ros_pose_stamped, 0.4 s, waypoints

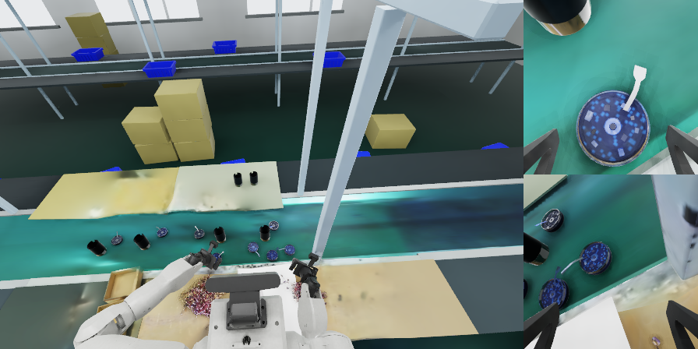R 443 -244 103, 78 1 -62, -32 -86 -41, 89. L 538 246 19, 44 -27 -86, -53 -85 -1, 89. Camera -47 -53 1291, 70 -1 -71, -4 -100 -4
right_pose: {position: {x: 0.4428, y: -0.2440, z: 0.1032}, orientation: {x: -0.868, y: 0.240, z: -0.419, w: 0.119}}
right_gripper: {position: 0.0889}
left_pose: {position: {x: 0.5378, y: 0.2459, z: 0.0189}, orientation: {x: 0.925, y: -0.267, z: 0.260, w: 0.069}}
left_gripper: {position: 0.0894}

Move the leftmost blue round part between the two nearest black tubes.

left_pose: {position: {x: 0.5417, y: 0.2424, z: 0.0056}, orientation: {x: 0.924, y: -0.269, z: 0.261, w: 0.075}}
